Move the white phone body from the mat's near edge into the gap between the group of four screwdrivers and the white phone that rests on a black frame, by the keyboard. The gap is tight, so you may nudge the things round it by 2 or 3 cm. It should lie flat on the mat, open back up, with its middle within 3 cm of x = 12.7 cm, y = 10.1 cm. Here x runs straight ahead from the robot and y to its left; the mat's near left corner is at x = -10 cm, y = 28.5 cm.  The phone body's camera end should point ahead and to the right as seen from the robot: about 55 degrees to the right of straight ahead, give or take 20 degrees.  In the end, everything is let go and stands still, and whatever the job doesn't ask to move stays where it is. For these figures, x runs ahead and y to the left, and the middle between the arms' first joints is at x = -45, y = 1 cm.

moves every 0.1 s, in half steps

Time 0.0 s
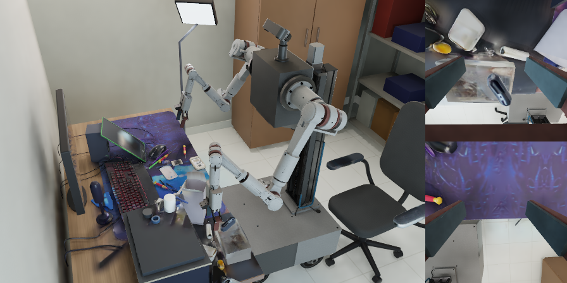C534 R450804736474596493466498594078e516792775 L500798535496600497466501594079e562779551

R501502485501494498500e496500494
R508506450502476494500e482498478
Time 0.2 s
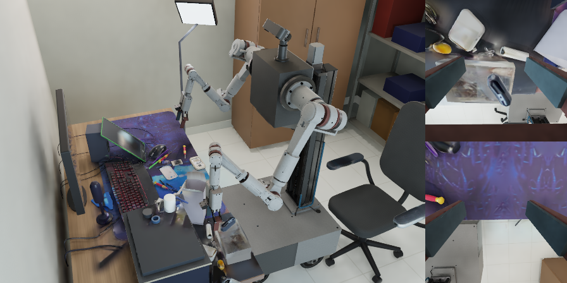C534 R450804733475596492462498592078e515792774 L500798535496600497465501594079e562779551

R520508401503450493500e467496458
R533508361504430491500e453492437
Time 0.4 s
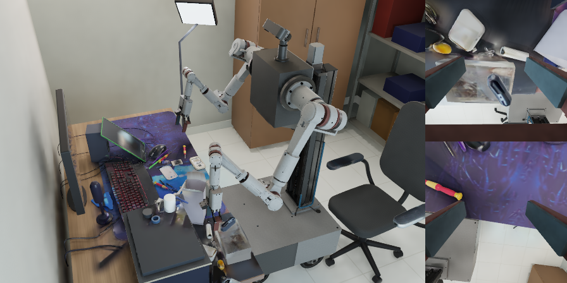C534 R453805720480597488442498582078e511791769 L500798535496600497465501594079e562779551

R545506340508414490500e440484422
R556500335514404492500e431474412
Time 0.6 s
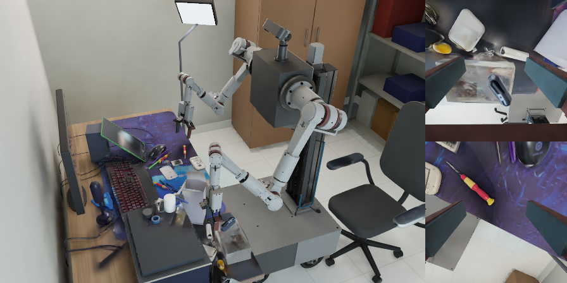C534 R457806707486598486424498565078e507790763 L500798535496600497465501594079e562779551

R563496344517400494500e428466407
R565496366521398495500e430458407
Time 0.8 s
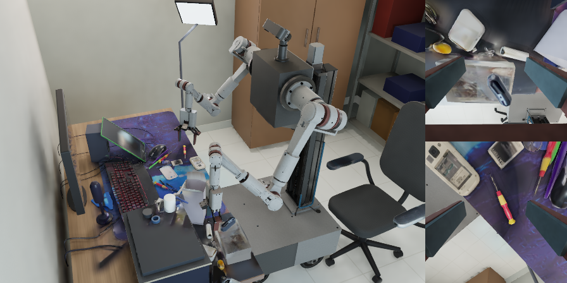C534 R466806686495599489403497522078e498786750 L500798535496600497465501594079e562779551

R559494394524404498500e436454414
R549496422527416502500e443452423
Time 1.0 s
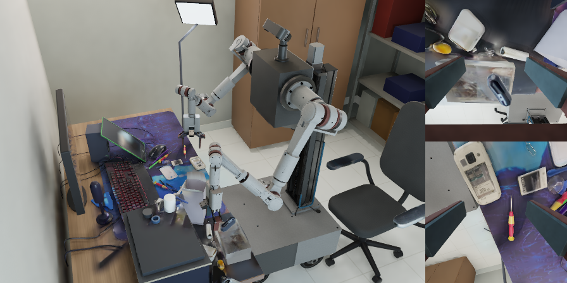C534 R472805676497600497401497487078e492781742 L500798535496600497465501594079e562779551

R535496447525432503500e453454437
R520498469521450501500e466464455
